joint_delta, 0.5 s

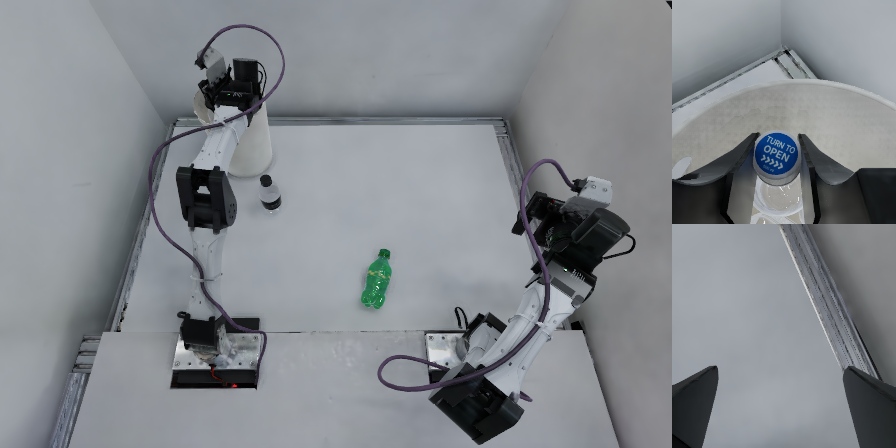R joints -43 40 44 -29 -24 -7, 232 -429 264, 88 -26 -39, -30 -95 -5, 88. L joints -7 143 140 -29 -59 -30, 626 361 228, 54 79 -28, 83 -55 2, 28. Camera -160 18 956, 48 0 -88, 0 -100 0

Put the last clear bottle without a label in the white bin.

R500500500500500500501 L500499501497498501472
